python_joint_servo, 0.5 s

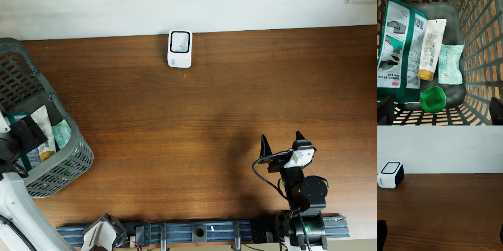R joints -2 1 0 -6 -6 4, 244 -236 182, 99 9 -11, 9 -100 -2, 97. L joints 39 68 83 -70 4 5, 229 420 313, 49 30 -82, 53 -85 0, 85. Camera 21 16 906, 35 1 -94, -3 -100 -2
right.servo_j([-0.034, 0.025, 0.002, -0.098, -0.101, 0.069])
right.gripper.move(0.097)
left.servo_j([0.678, 1.182, 1.454, -1.226, 0.076, 0.094])
left.gripper.move(0.085)

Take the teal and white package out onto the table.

left.servo_j([0.811, 1.559, 1.581, -1.265, 0.029, 0.220])
